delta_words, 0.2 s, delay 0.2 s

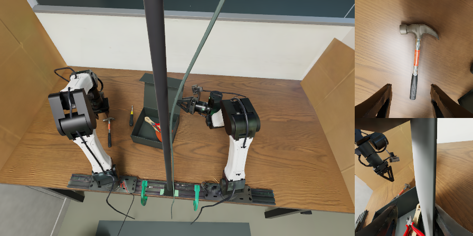R 18 691 571, -95 4 32, 29 56 78, 37. L -367 744 512, -2 100 -6, 96 4 29, 39. Camera 847, 1 83 56, 100 -1 0

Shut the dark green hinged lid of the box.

R left 9 up 44 near 31 tipaway 33 cw 3 tipright 11 close 1 L left 1 up 11 away 11 tipaway 3 cw 3 tipright 2 open 1
